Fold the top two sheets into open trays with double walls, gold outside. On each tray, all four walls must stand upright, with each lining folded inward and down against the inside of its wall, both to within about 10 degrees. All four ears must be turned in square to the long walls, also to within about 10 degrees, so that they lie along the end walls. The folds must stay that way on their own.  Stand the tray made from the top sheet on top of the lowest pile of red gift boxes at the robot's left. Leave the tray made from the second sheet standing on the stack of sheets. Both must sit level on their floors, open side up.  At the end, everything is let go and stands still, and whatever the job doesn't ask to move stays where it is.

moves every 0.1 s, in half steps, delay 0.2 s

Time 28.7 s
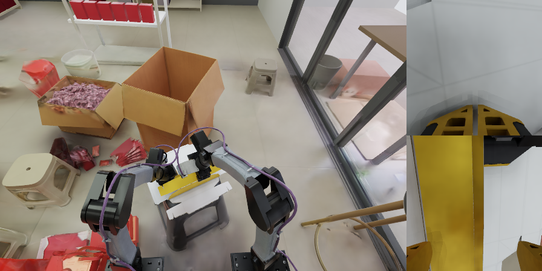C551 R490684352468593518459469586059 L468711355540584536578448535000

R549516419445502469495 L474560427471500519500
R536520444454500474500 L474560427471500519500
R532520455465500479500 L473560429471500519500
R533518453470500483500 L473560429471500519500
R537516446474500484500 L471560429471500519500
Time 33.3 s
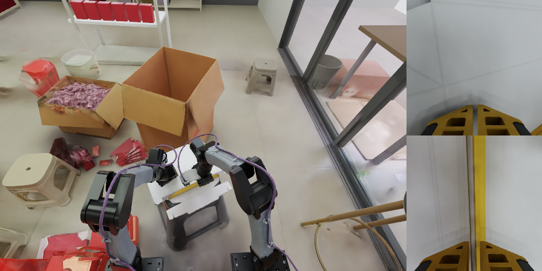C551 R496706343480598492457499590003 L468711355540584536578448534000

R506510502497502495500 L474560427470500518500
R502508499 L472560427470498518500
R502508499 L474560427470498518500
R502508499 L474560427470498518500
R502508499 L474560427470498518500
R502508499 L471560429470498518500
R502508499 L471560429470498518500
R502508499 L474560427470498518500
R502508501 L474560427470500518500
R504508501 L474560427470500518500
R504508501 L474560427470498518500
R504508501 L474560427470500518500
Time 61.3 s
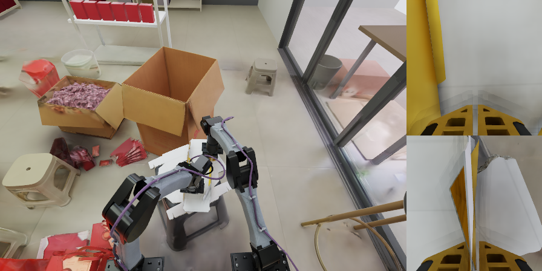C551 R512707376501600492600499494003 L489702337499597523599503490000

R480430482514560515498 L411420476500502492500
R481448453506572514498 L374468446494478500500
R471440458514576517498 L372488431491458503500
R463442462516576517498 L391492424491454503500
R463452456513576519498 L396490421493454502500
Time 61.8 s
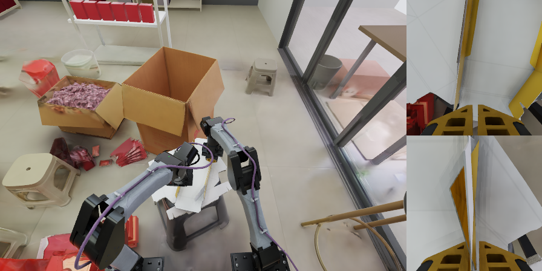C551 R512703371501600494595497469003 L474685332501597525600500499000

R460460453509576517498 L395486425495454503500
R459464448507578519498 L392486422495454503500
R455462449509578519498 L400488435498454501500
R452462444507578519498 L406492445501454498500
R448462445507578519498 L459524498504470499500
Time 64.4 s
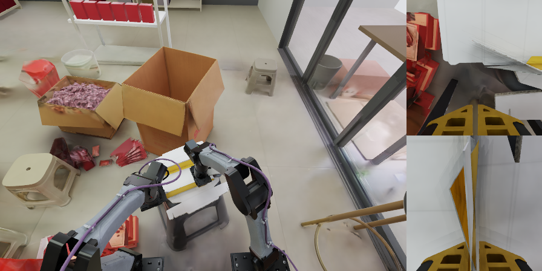C551 R497706343496600496538498408003 L450694318491598520592501538000

R502496499
R502496499
R502496499
R502496499
R502496499
R501496498
R502496499
R502496501
R502496501
R500496500
hold
R502496501 L511528503502500499500
R502496501 L524554509505500497500
L524558509507498498500
L514564496502502501500
L505562491500502500500
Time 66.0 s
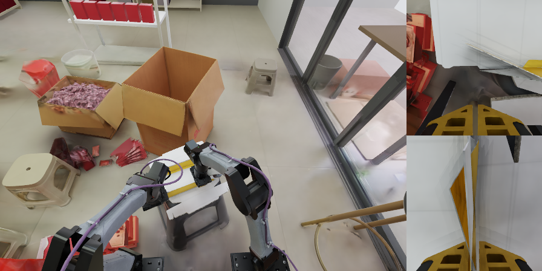C551 R497706343495600496538499407003 L453699319491598520592500538000

L496546505500504500500
L492532519499506498500
L492516548499506496500
L491508566500506494500
L501500559502508492500
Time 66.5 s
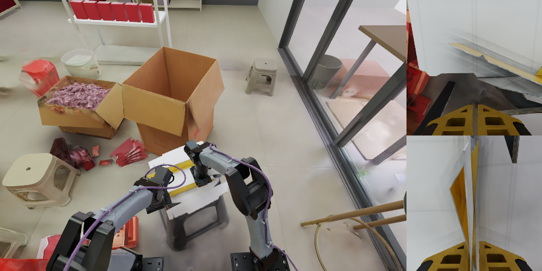C551 R497706343496600496538498407003 L452707320490598518592502538000

L509496555502508492500
L512498550500508494500
L512500552498506493500
R496500501 L510500536498504493500
R495500503 L511502526498504493500
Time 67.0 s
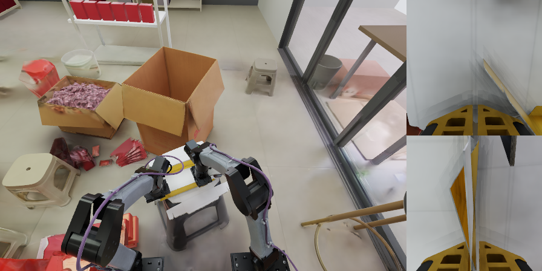C551 R498706343497600497537498407003 L451706332490598517592503539000

R496500501 L513504519498504493500
R496500501 L513504519496504493500
R496500501 L512504516496504493500
R496500501 L511502514496504493500
R496500501 L507500511499502496500
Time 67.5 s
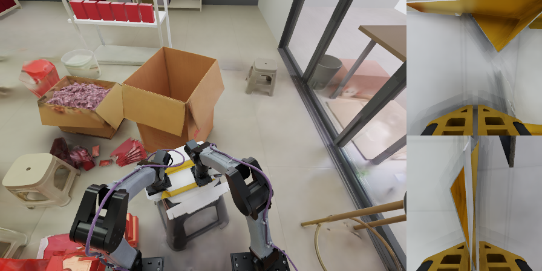C551 R498706343497600497537498407003 L452705337490598518592502539000

R496500501 L505500510502500499500
R496500501 L505502506
R498500501 L504504501
L502504501
L502504501
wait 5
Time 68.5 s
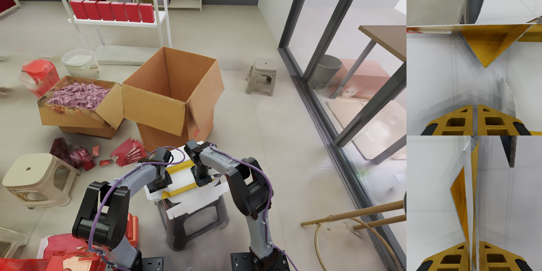C551 R498706343497600497538498407003 L452705339491598519592501539000

hold
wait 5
L486472490499502498500
L472444481497504497500
L470418489497508495500
L473394500500510494500
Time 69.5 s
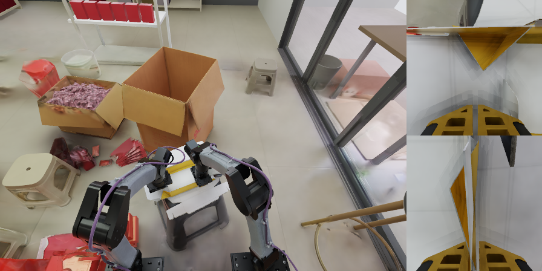C551 R498706343496600497538498407003 L451705339491598518592501540000

L472418525497512495500
L464458535493514496500
L457494539486512498500
L456516543486510498500
L457514546490508497500
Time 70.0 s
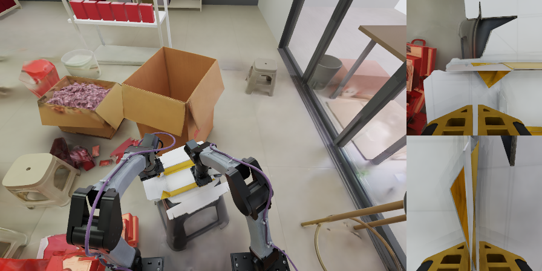C551 R498706343496600497538498407003 L443691349492597523592498539000

L459502553499506498500
L472494538501506496500
L483516522501506496500
L493534508499506498500
L495546511499504498500
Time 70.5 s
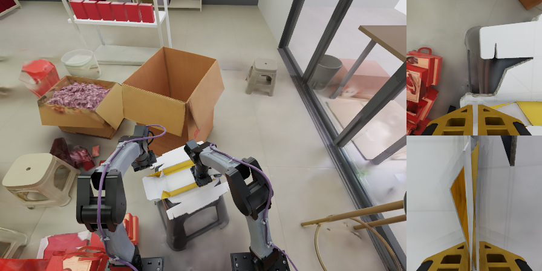C551 R498706343496600497538498407003 L435694359491597521592499540000

L496544507
L499542496
L503536489
L506532485
L508530486
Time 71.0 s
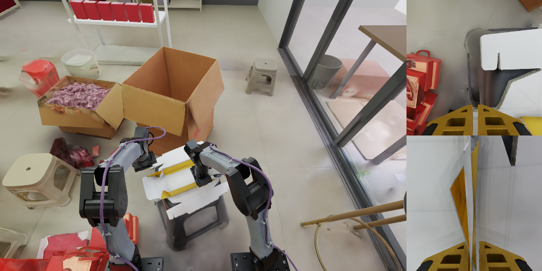C551 R498706343496600497538498407003 L434700361491597521592499540000

L510528488
L512528489
L510522488
L508516486494502498500
L509512484491502502500
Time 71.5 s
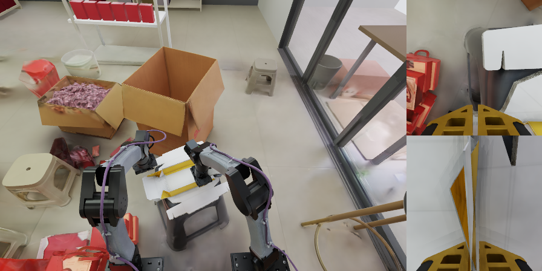C551 R498706343496600497538498407003 L434703360491597522592499540000

L509510484492502500500
L507510483492502500500
L505508483494502500500
L505508483494502500500
L505508483494502500500
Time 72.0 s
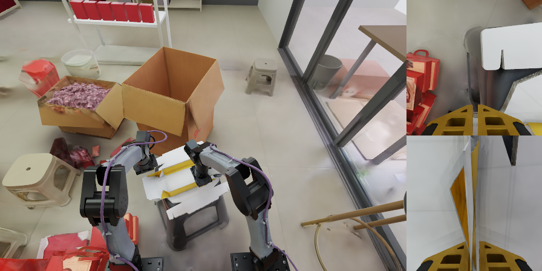C551 R498706343496600497538498407003 L435704360492597522592499540000

L505508483494502500500
L505508485494502500500
L503506484494502500500
L502506488
L500502492
L500502494
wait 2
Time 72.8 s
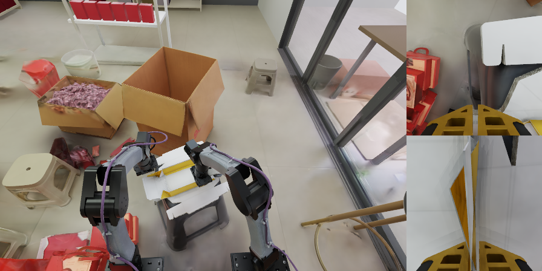C551 R498706343496600497538498407003 L435704359492598520592500539000

hold
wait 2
L487444500502500499500
L476392497504498499500
L489388474508498500500
L505394456516496501500
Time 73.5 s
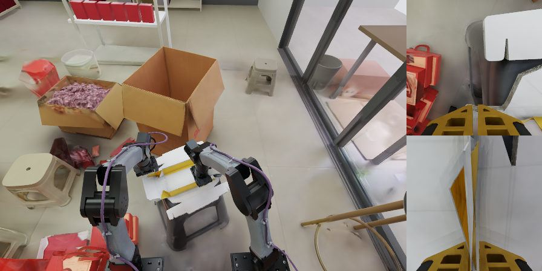C551 R498706343496600497538498407003 L435703356492598515592502539000

L525438438521496500500
L535484431519494499500
L537550459511496499500
L528588496508496500500
L513590520510496501500
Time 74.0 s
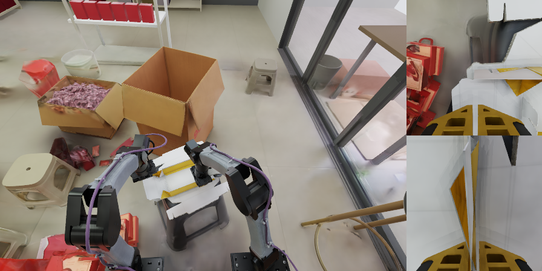C551 R498706343496600497538498407003 L440696342492598519593500538000

L505586525508496500500
L500554508503496503500
L497526497499496502500
L494450500
L489390503
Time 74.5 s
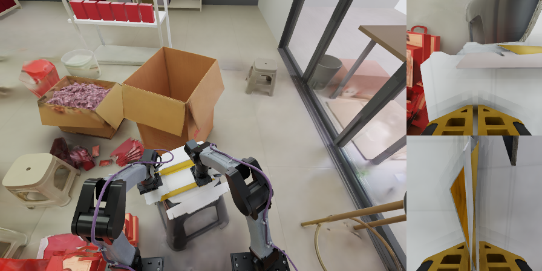C551 R498706343496600497538499407003 L442711339492599514593502537000

L484370533502498499500
L479366565505500497500
L464412600509500497500
L451460615507500496500
L457526589506500495500
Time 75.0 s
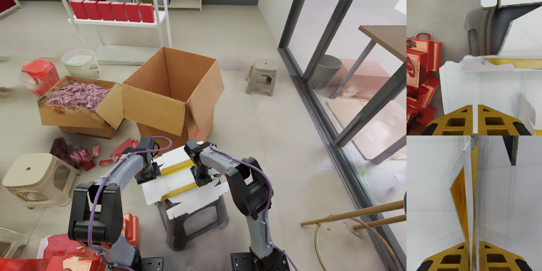C551 R498706343496600497538499407003 L440691349492598520593500538000

L467558563507500496500
L488562532509500497500
L501562523509500497500
L505552512507500498500
L507542506504500501500
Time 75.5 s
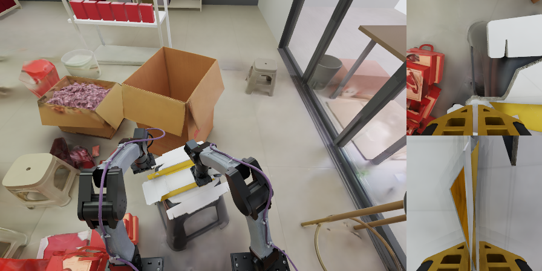C551 R498706343496600497538499407003 L433701357491598517592501539000

L503522511
L503510518506500500500
L501506519506500500500
L499506516506498500500
L499506516506498500500
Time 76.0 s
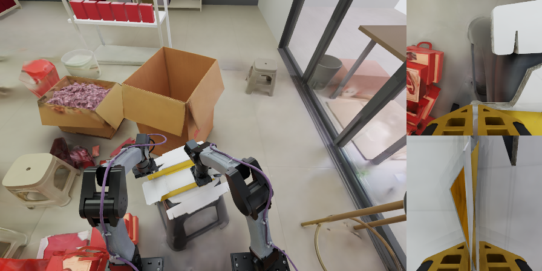C551 R498706343496600497538499407003 L434706356491598516592502539000

L499504516506498500500
L500504513
L500502508
L501500504
hold
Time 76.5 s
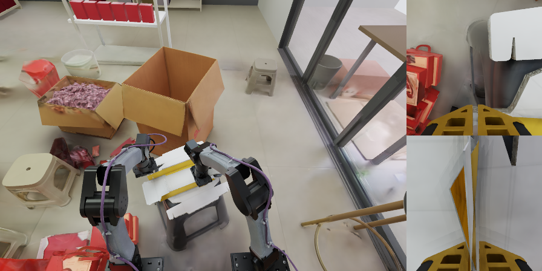C551 R498706343496600497538499407003 L434706357491598518592501539000

hold
hold
hold
L505484491506498502500
L509466484511496503500
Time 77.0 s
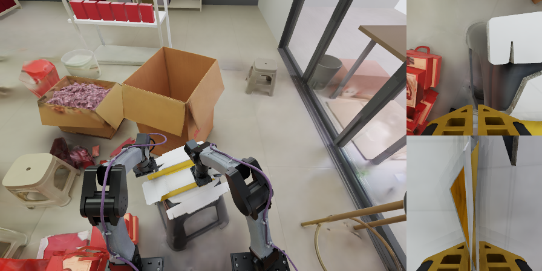C551 R498706343496600497538499407003 L434706358491598519592500540000

L520464462512494502500
L529454452514494502500
L538456451514494502500
L540464458510494501500
L532470470508494500500
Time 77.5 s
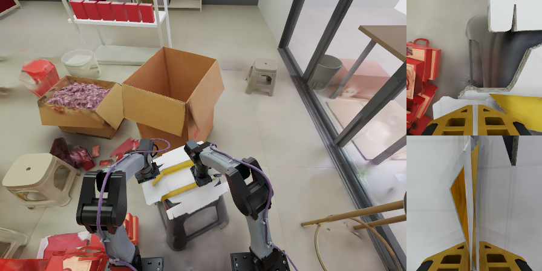C551 R498706343496600497538499407003 L439706348491598519591501541000

L527472479506494502500
L522474483506496502500
L522474483
L516474482503498503500
L510478488501498502500
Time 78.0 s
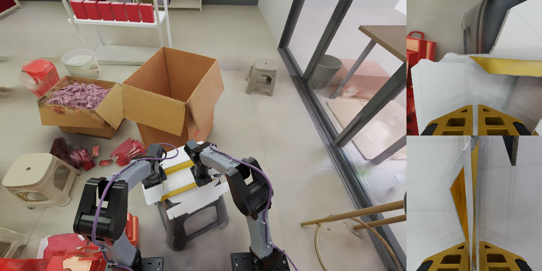C551 R498706343496600497538499407003 L447706343491598519591500541000

L506482493502500501500
L505486497
L507490498500502500500
L509494497
L507496496498504499500
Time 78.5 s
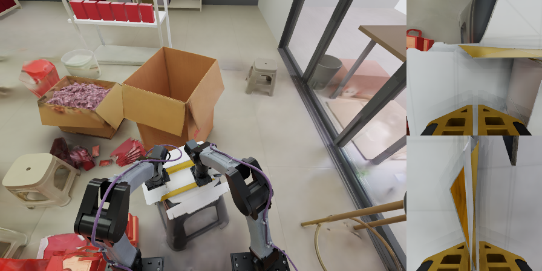C551 R498706343496600497538499407003 L450706343491598520591500541000

L503494497
L501494496
L501494496
L501494496
L501494496
L501494498
L502494501
L502494501
L502494501
L501494502
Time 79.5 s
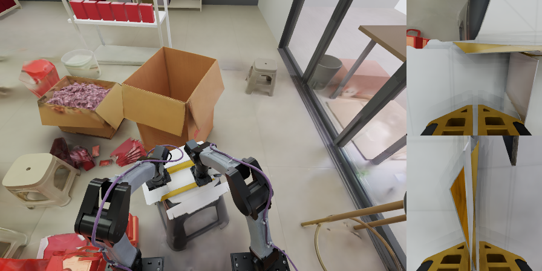C551 R498706343496600497538499407003 L450706342491598519592500540000

L503494503
L503494505
L503494505
L501496504
hold
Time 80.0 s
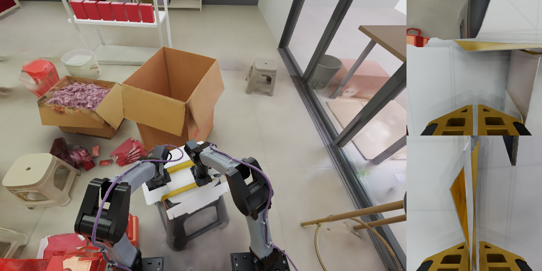C551 R498706343496600497538499407003 L451705342491598519592501539000

hold
hold
L485484487501504498500
L471470472499508496500
L456456458499512489540
L441452445501514484540
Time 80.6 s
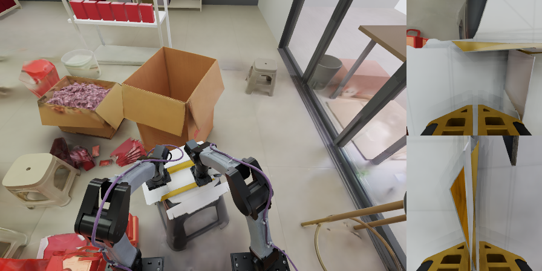C551 R498706343496600497538499407003 L451704342493598519593500537000

L460472451499516462540
L488490463497520441523
L500504479494520429515
L501508490495520425500
L497508489495518427500
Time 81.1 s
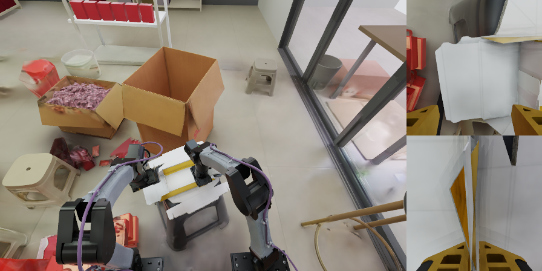C551 R498706343496600497538499407003 L440695338516596523592477533061

L497500491499518427500
L490492499506514431500
L481488507511510434500
L482522505514504448500
L484556497516500461500
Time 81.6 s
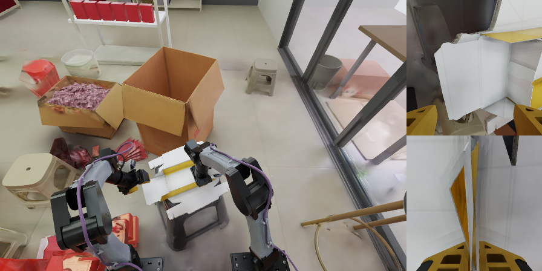C551 R498706343496600497538499407003 L433697338552583520577444529061

L507566483503500476500
L521568477493500489500
L524544484493502494500
L515528490495500496500
L511522491493498496500
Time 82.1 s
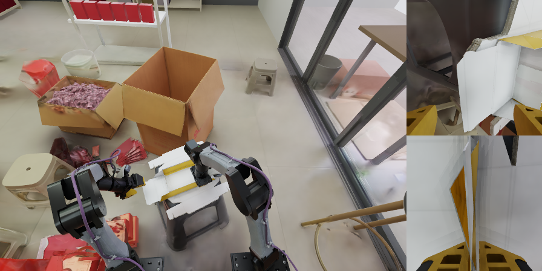C551 R498706343496600497538499407003 L431705337562575522570434528061

L510522488493498494500
L510522486492498493500
L510522486492496493500
L510518486493498494500
L507510490495498496500
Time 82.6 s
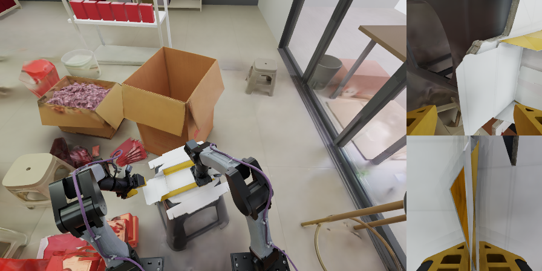C551 R498706343496600497538499407003 L431707337562575521570434528061

L504502499
hold
hold
hold
hold
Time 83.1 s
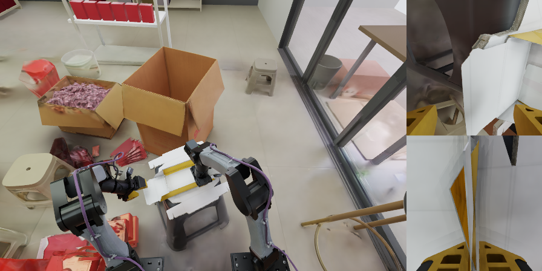C551 R498706343496600497538499407003 L432708336563575520569434530061

hold
L515502513502496499487
L529506529502490499487
L541496531504494499489
L543482532508496500495
L522466523510498503493
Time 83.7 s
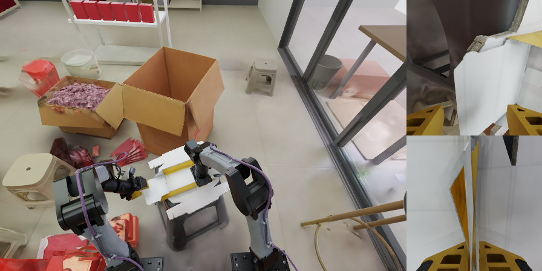C551 R498706343496600497538499407003 L437710338563575520568434532047

L512454516508500500495
R496500499 L495442511510500501493
R496500499 L483438507508498502495
R496500499 L488430507502496507489
R496500499 L496426507498498514491
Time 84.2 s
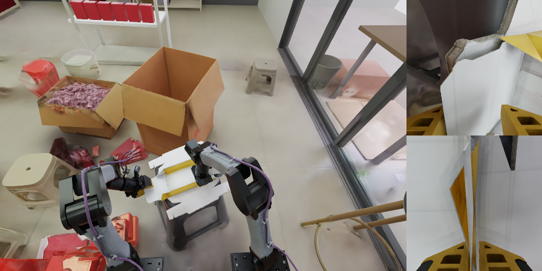C551 R499706343497600497537499407003 L440708339563575520568434532037

L496426507495494524485
L491432508490490533489
L502438513486488546484
L513440520483488557489
L499468510476492566500
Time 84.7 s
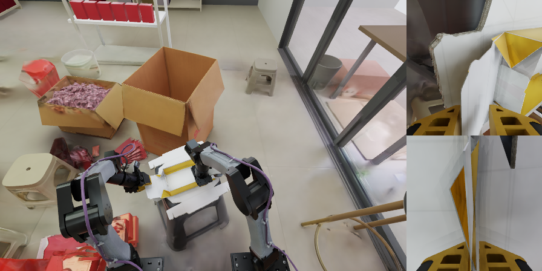C551 R498706343496600497537498407003 L441699340555582517574443537012

L475498494469492570500
L457504483467488576500
L455500482463488581500
L462490489467490584500
L467484492469494585500
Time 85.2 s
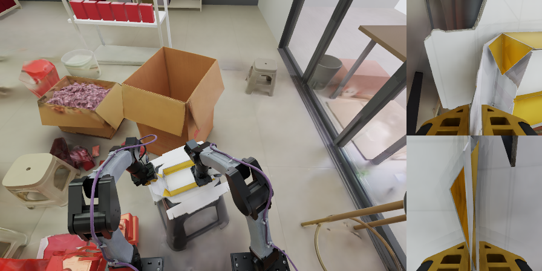C551 R498706343496600497538499407003 L446697342523597502588478541006

L466482490469494583500
L466478490472494581500
L478480498476498574522
L489480507479500569522
L498486506489502538512
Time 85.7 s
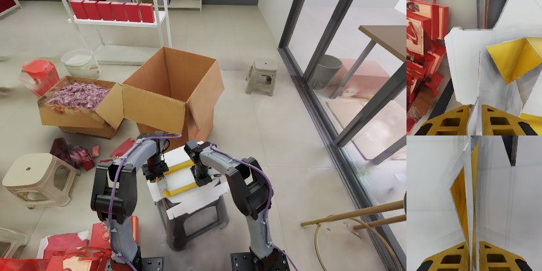C551 R498706343496600497538499407003 L449698343483597484589522540015

L499490502499504510500
L489486497
L487486496
L485484500
L485484502
